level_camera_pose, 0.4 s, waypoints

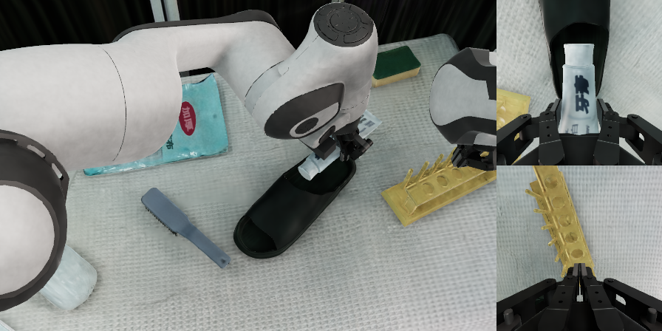R 334 676 397, 0 100 0, 14 0 -99, 2. L 150 745 463, 12 99 12, -69 0 72, 42. Camera 849, 0 87 49, 100 0 0
R584669349500600500514500401002 L537686366512599512431500572042

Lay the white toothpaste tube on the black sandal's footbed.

R584669349500600500514500401000 L538696365512599511431501572003
